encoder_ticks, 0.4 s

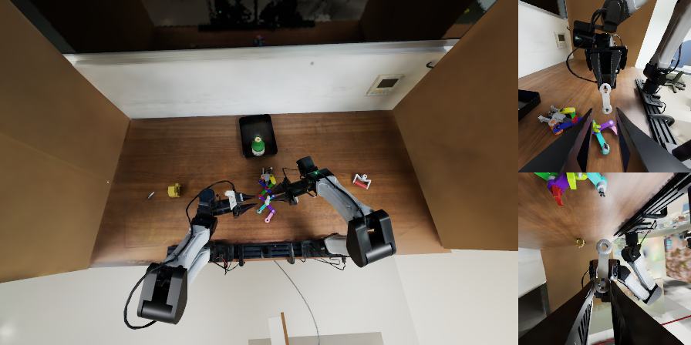R joints 17 87 51 -48 -69 107, 206 -26 178, -23 91 -35, -97 -19 15, 21. L joints -11 61 11 30 66 14, 192 52 175, 19 -97 -14, -97 -21 10, 30. Camera 28 26 910, 37 0 -93, -4 -100 -1
2236,3037,2625,1504,1259,3267,21,1922,2746,2169,2391,2803,2213,30

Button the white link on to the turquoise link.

2237,3041,2630,1492,1239,3261,0,1883,2806,2141,2473,2772,2166,30
